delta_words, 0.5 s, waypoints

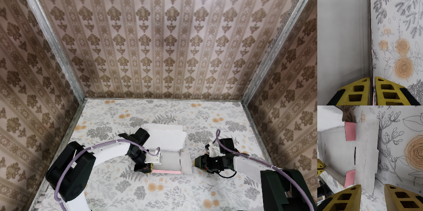R 192 813 335, -67 72 21, 73 69 -4, 27. L -41 811 315, 46 87 -18, -5 -18 -98, 1. Camera 856, 0 74 67, 100 0 0

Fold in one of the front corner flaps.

R left 3 down 14 away 8 tipaway 1 open 1 L right 3 up 13 near 1 tipnear 7 ccw 2 tipright 1 close 1
